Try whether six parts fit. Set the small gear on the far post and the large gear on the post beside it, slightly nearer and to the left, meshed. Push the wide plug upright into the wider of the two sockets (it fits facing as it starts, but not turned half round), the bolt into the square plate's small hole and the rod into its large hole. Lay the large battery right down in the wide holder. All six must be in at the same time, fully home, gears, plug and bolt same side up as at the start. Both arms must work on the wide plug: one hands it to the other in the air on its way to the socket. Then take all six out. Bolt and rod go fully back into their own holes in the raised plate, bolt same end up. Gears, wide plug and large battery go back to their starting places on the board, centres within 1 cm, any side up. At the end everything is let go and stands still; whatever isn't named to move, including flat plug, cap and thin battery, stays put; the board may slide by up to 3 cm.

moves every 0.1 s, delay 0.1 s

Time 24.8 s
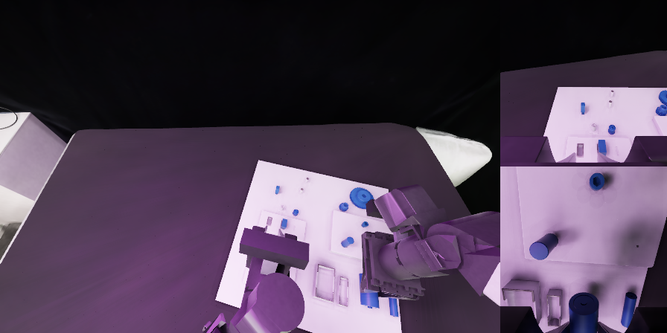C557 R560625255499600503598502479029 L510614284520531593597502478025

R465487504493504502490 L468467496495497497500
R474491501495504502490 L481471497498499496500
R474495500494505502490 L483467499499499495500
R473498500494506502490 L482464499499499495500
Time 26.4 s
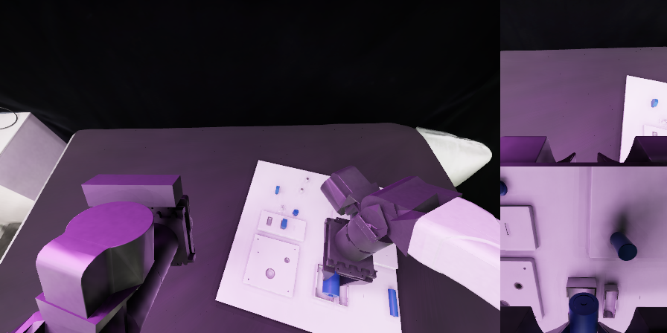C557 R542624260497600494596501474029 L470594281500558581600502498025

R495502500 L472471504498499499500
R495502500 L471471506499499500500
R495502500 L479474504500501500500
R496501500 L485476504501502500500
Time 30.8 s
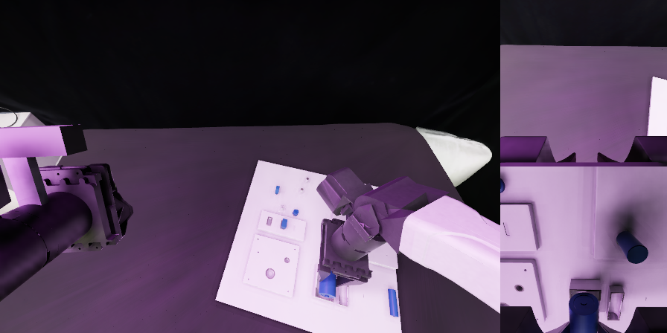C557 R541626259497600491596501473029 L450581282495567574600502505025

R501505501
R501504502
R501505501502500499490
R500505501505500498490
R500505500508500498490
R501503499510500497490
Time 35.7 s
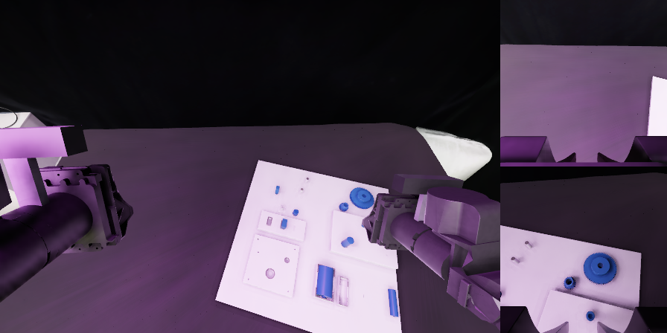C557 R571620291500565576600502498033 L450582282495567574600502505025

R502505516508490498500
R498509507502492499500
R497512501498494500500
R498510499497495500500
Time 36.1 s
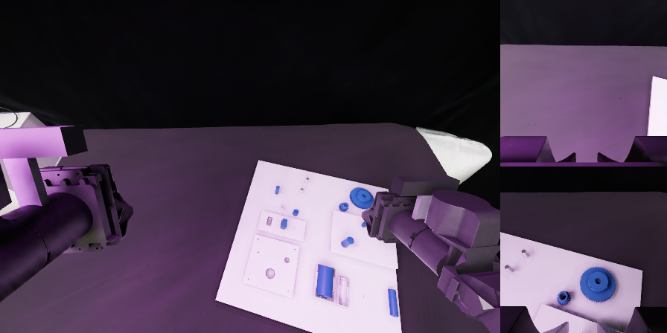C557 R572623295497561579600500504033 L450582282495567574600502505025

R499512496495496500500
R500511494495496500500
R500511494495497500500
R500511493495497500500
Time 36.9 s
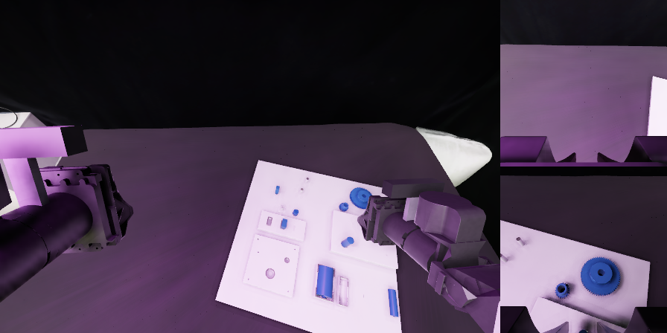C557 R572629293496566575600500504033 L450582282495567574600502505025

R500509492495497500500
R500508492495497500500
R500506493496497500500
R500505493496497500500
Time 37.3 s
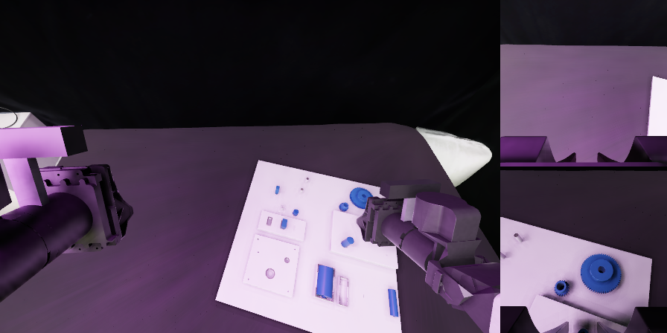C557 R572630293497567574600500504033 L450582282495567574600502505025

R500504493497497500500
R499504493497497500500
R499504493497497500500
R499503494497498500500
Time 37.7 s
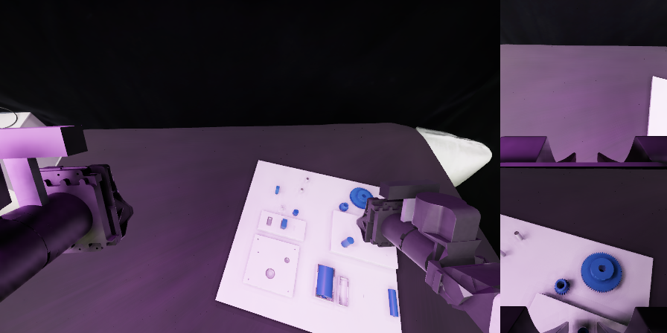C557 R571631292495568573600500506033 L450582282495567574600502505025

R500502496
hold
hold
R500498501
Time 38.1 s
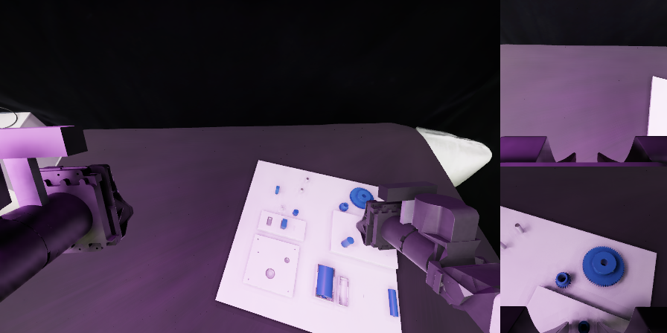C557 R571631291494570571600500507033 L450582282495567574600502505025

R500498502
R500498502
R500498502
R500498502
R500498502
R500498502
R500498502
R500498501501500500468
R500498501501500500468
R500498501501500500481
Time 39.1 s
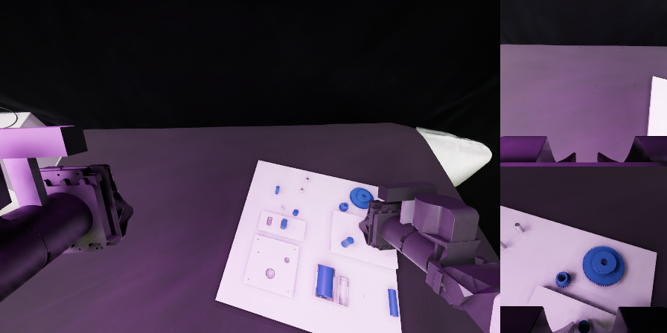C557 R571632291494570571600501508010 L450582282495567574600502505025

R500498501501500500491
R500498501501500500491
R500498501501500500491
R500490502503500500491
R500483504506500500491
R500477503507500501491
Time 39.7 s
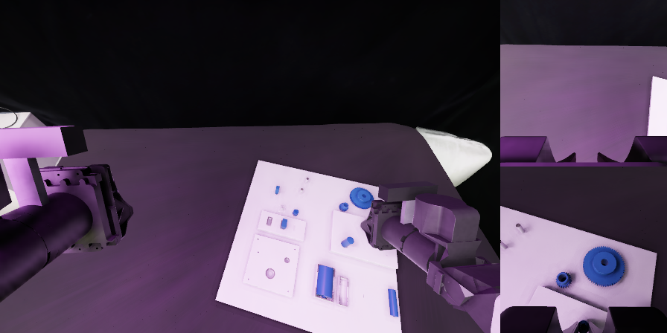C557 R571630291494569572600500508010 L450582282495567574600502505025

R500475503508500501491
R493475500506498500491
R486478495504495500491
R473485488499491499491
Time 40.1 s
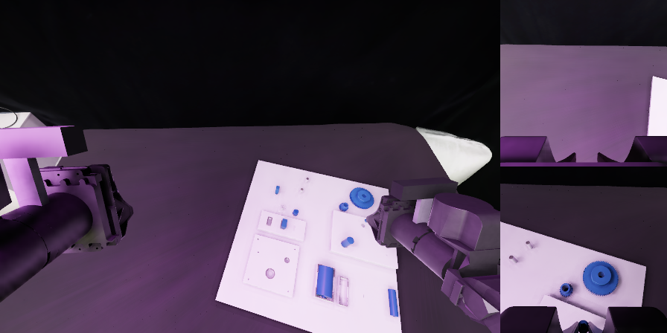C557 R571621292494562578600500508010 L450582282495567574600502505025

R463490483495487498491
R464494484494488498491
R464500483492488497491
R465506482491488496491
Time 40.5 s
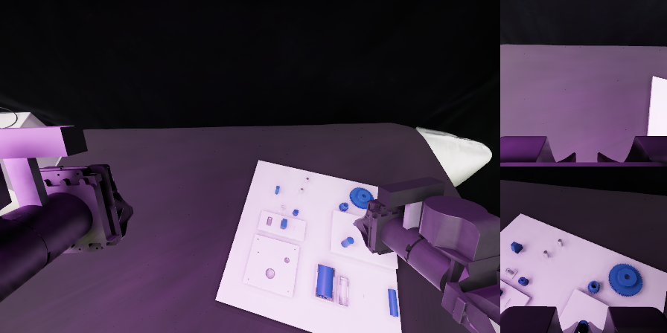C557 R559618288483564575598500522010 L450582282495567574600502505025

R463509481490487496491
R462508481490486496491
R462508481491487495491
R462507482492487496491
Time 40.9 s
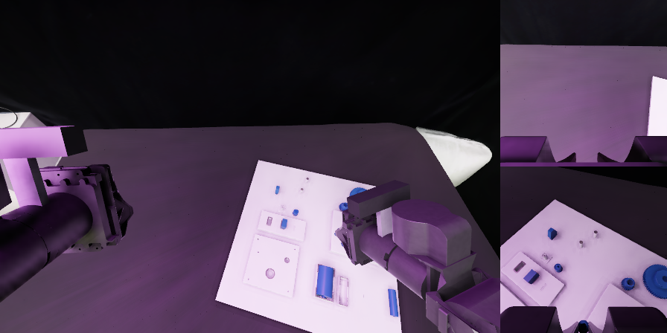C557 R546619282473569567593500537010 L450582282495567574600502505025

R462508482492487496491
R463510482492487496491
R464510483492488496491
R475508488494492497491
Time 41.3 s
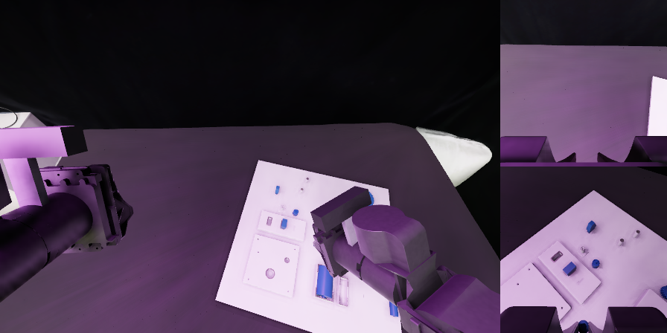C557 R533621276465574558586500552010 L450582282495567574600502505025

R480508490495493497491
R482509492495494498491
R479510491495493498491
R480509492495494498491
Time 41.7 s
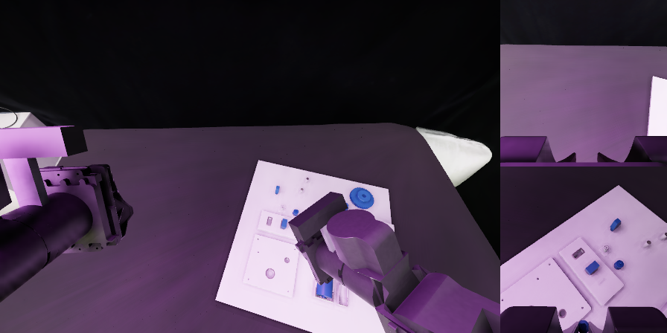C557 R528623274463576553582500558010 L450582282495567574600502505025

R483507493496495498491
R487505495497496499491
R489506496497497499491
R491508496497497499491
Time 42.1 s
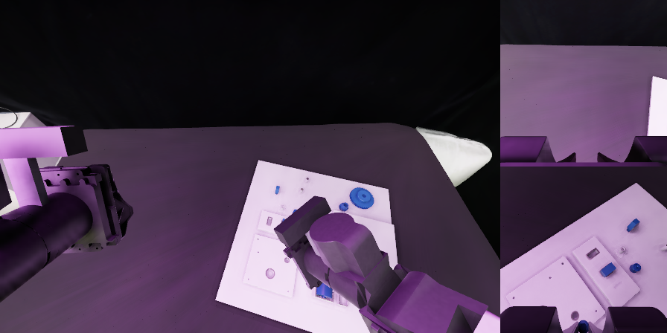C557 R524624272462577550579500561010 L450582282495567574600502505025

R490510496497497499491
R489509497498497499491
R490508498
R492508500
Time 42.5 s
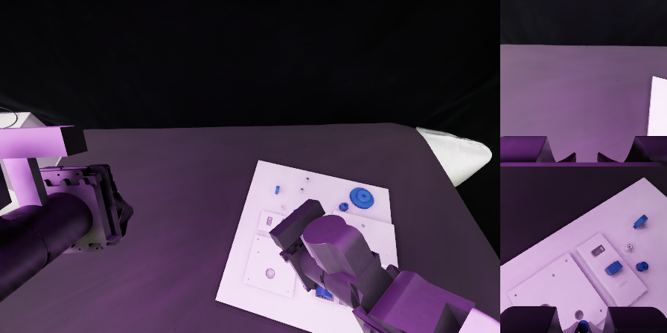C557 R523626271462579548578500563010 L450582282495567574600502505025

R493505501
R494505501
R495505500
R495505500
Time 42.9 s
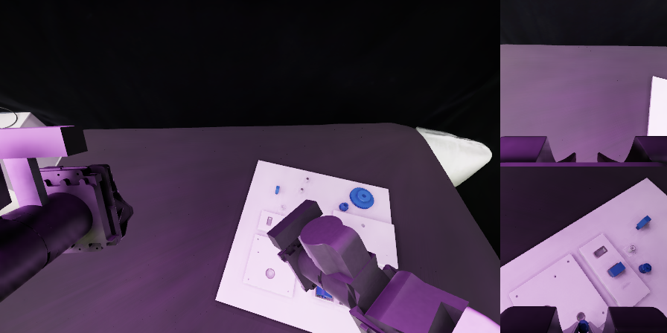C557 R523626271461579548578500563010 L450582282495567574600502505025

R495505499
R495506499
R496505499
R497502500
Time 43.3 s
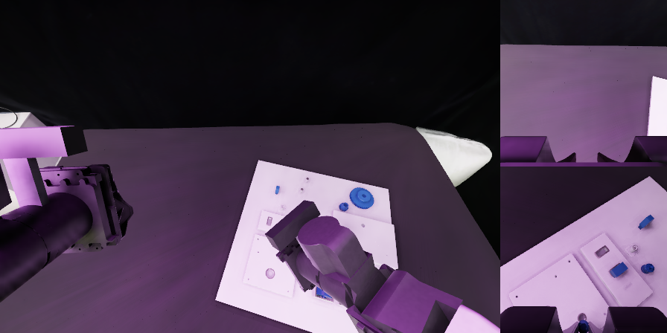C557 R522628271462579547577500563010 L450582282495567574600502505025

R498499501
R498499501
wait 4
R500500500
R500501500499500500491
R500502500
R500504500
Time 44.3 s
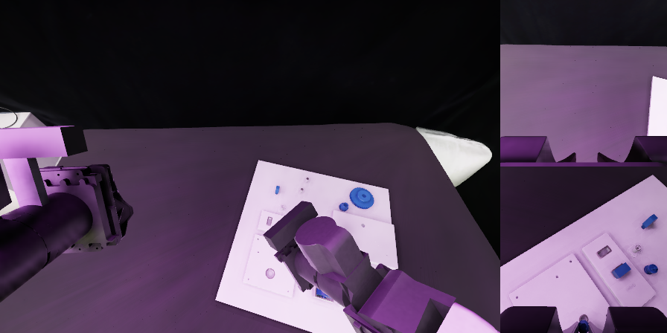C557 R522628271461579547577500564010 L450582282495567574600502505025

R501504499498500500491
R501504500
R501504500499501499491
R502504500
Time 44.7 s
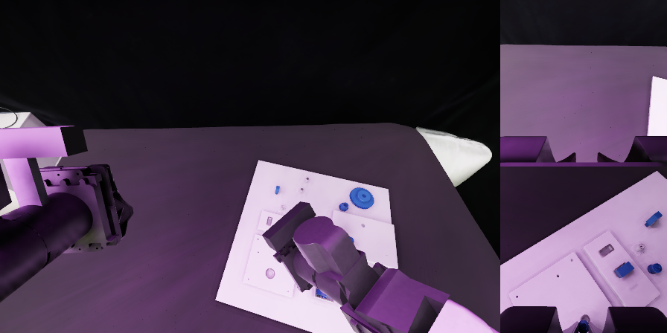C557 R521629271461580546577501564010 L450582282495567574600502505025

R502504501
R502504501
R502505501
R503505501
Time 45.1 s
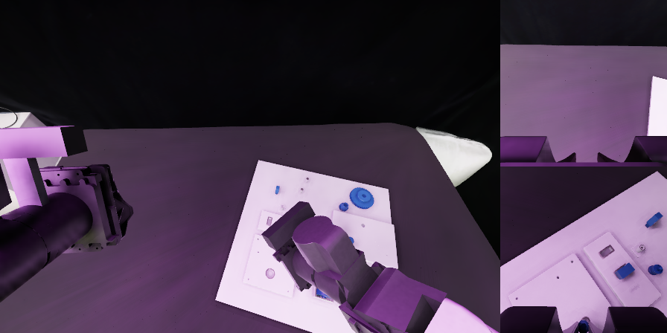C557 R521629271461580546577501564010 L450582282495567574600502505025

R503505500501501500491
R504505499503501502491
R505505498506501504491
R507506495507501505491
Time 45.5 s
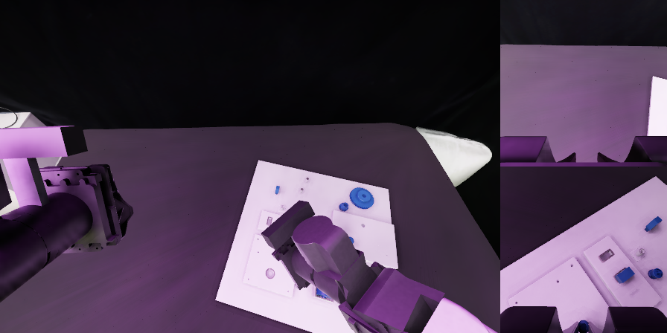C557 R520629272459577549577501564010 L450582282495567574600502505025

R508505494507501505491
R508505494507501504491
R508506494504501502491
R508507494
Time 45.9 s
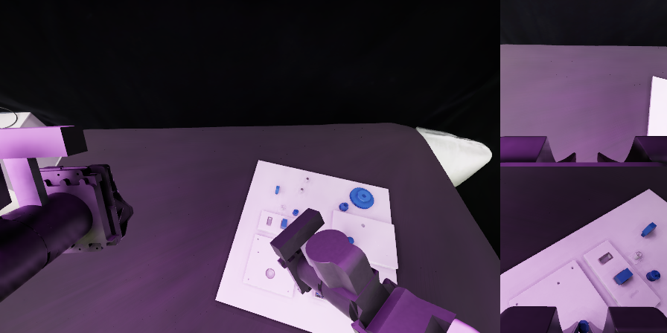C557 R520629272454569555577501564010 L450582282495567574600502504025

R508508494
R509510493
R509512493
R508514493498501498491
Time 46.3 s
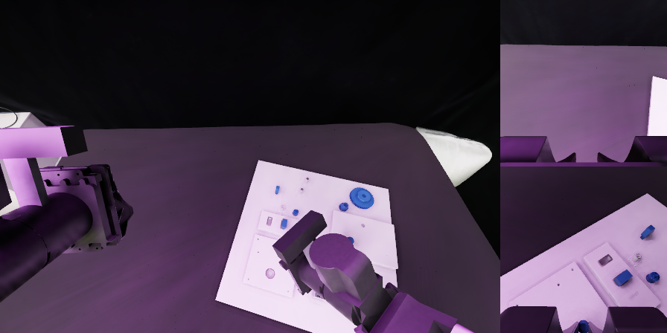C557 R520629272453568556577501564010 L450582282495567574600502504025

R508514493498501497491
R508514494497501497491
R508513494497501496491
R508511494497501496491
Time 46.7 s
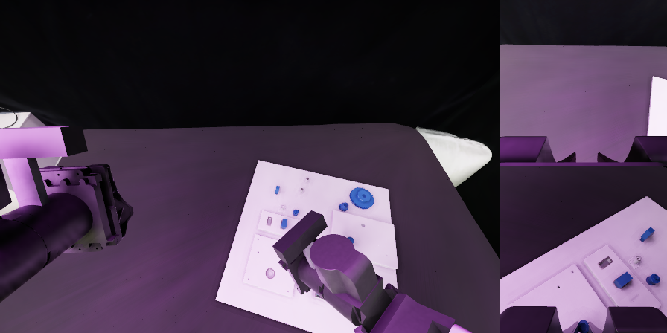C557 R520629273452567557577501564010 L450582282495567574600502504025

R508511494496501496491
R508511494496501496491
R508511494496501496491
R508511494496501496491
R508511494496501496491
R508511494497501496491
R508511494497501496491
R508511493496500496491
R508511493496500496491
R507511493497500496491
R507510493497500497491
R507510494497500497491
R507510494497500497491
R507510494497500497491
R507510493497500497491
R507510493497500497491
R507510493497500497491
R507510493497500497491
R506510493497500497491
R506510493497500497491
R506508494497500497491
R505506495498500498491
R503503497499500499491
R502499499500500500491
R500492500502500502491
R498485501504500503491
R498482501504500503491
R499480501505500504491
R498481502505500504491
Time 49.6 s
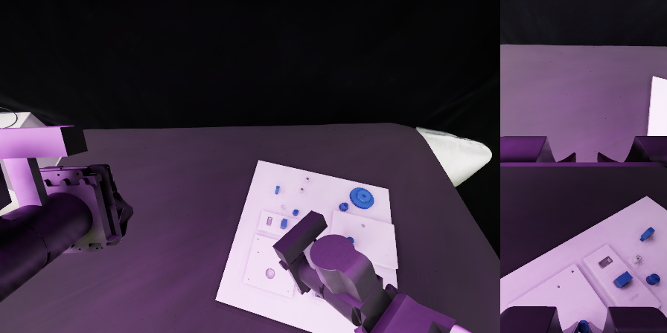C557 R520629272452567556577501564010 L450582282495567574600502504025

R496482504505500504491
R495482506505500504491
R494481507505500504491
R494481507506500504491
R494481507506500504491
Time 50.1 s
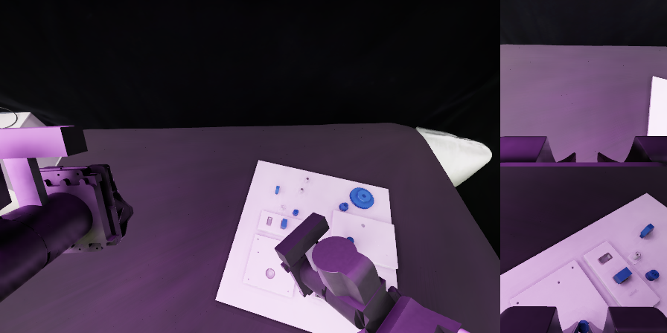C557 R521629271453568556577501564010 L450582282495567574600502504025

R494482507506500504491
R493482508506500505491
R492483509506500505491
R492487508505500504491
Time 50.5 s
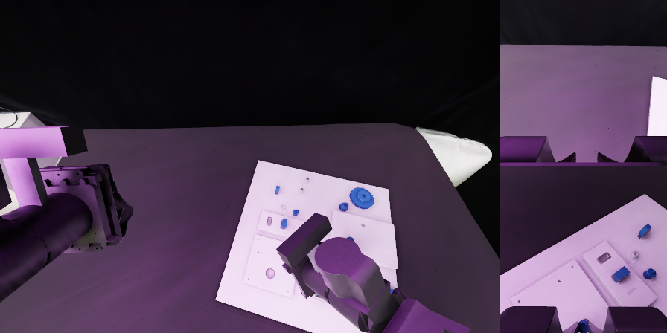C557 R521628271452567557577501564010 L450582282495567574600502504025

R493490508504500504491
R494491507503500503491
R495493506503500503491
R496495504
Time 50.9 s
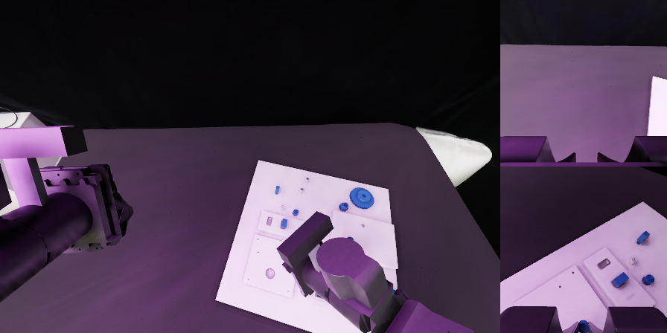C557 R520626272451565559577501564010 L450582282495567574600502504025

R497496503
R499498501
hold
hold
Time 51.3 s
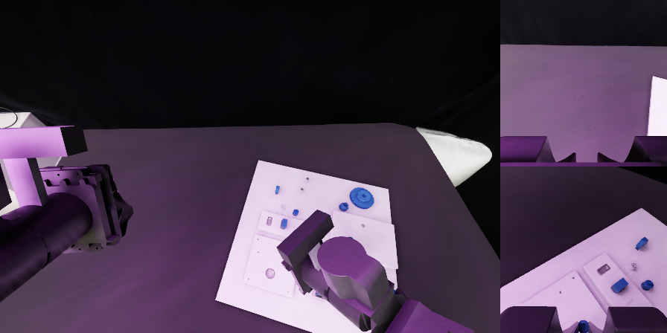C557 R519625273450563560577501564010 L450582282495567574600502504025

hold
R502500498496500497491
R504500497493500495491
R507502495488500490491
R512509491483501485491
R515517487483500485491
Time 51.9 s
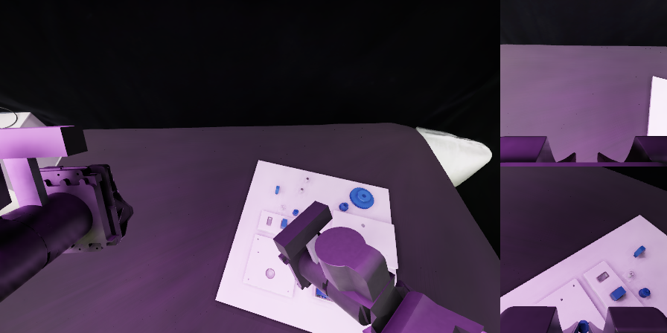C557 R517619275452565558577501564010 L450582282495567574600502504025

R517526484484500486491
R518531482486500488491
R515529485488500490491
R511523489491500493491
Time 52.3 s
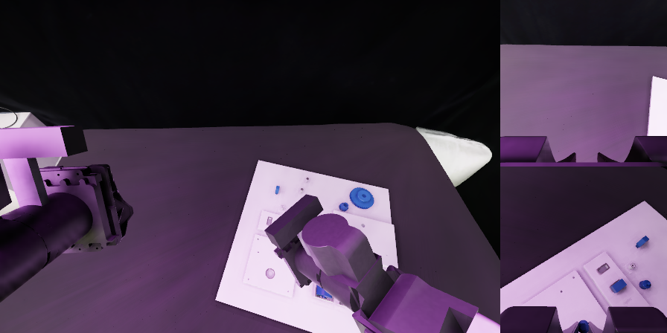C557 R520623273457575551577500564010 L450582282495567574600502504025

R509518493494500495491
R507515495495500496491
R507515495496500496491
R507514495496500496491
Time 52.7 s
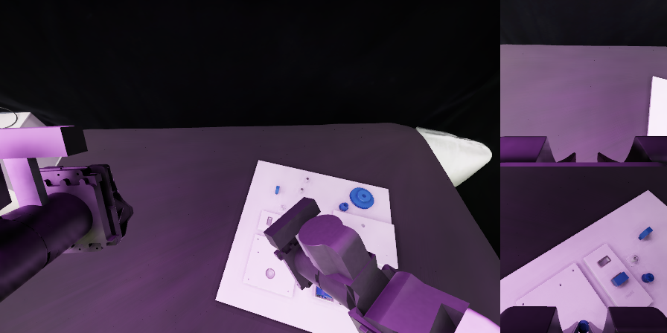C557 R520624272458576550577500564010 L450582282495567574600502504025

R507513495496500496491
R507513495496500496491
R507513495496500496491
R507512495496500496491
R506510495497500497491
R505506496498500498491
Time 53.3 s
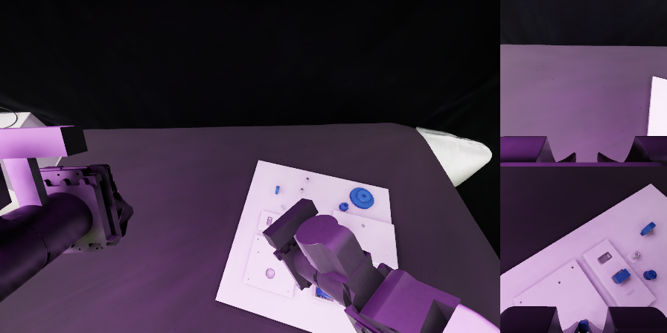C557 R521627272460578548577500564010 L450582282495567574600502504025

R504504498
R503504498
R502503498
R501503498
